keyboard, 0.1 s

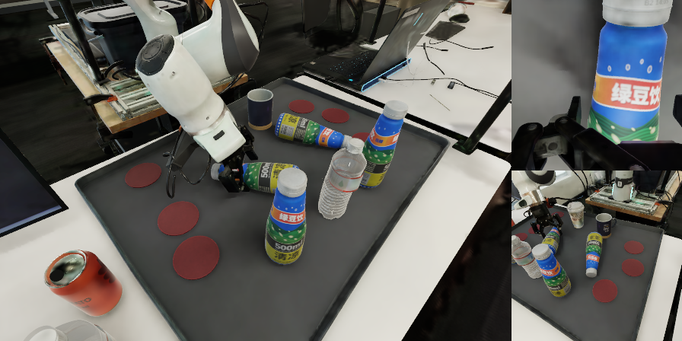R -18 443 429, 37 92 16, 22 -26 94, 88. Camera 477, -1 71 71, 100 1 0

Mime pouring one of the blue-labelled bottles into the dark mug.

-
